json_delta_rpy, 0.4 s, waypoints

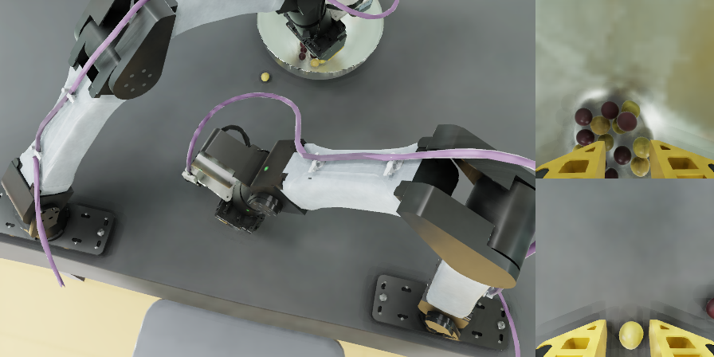R 94 26 13, 9 31 -95, 96 -27 0, 23. L 407 -50 42, 28 -23 -93, -64 -77 -1, 23. Camera -157 -78 858, 34 7 -94, 23 -97 0

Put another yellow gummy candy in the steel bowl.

{"right": {"position": {"x": -1.1, "y": -6.6, "z": -12.9}, "rotation": {"roll": -2.5, "pitch": 0.5, "yaw": -0.1}, "grip": 0.13}, "left": {"position": {"x": 0.5, "y": 33.5, "z": 100.3}, "rotation": {"roll": -13.6, "pitch": -14.7, "yaw": 3.9}, "grip": 0.26}}
